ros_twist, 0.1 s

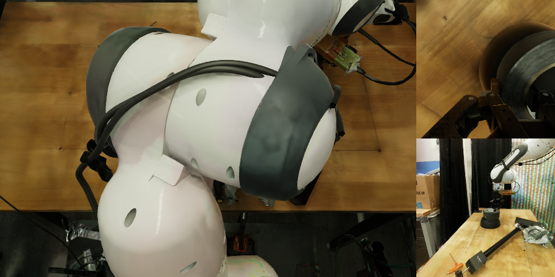R 546 -231 97, 4 7 -100, 60 80 8, 29. Camera 3 -22 817, 41 3 -91, 7 -100 0

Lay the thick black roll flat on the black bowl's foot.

twist: {linear: {x: -0.006, y: 0.003, z: 0.001}, angular: {x: 0.00, y: 0.00, z: 0.00}}
gripper: {position: 0.005}
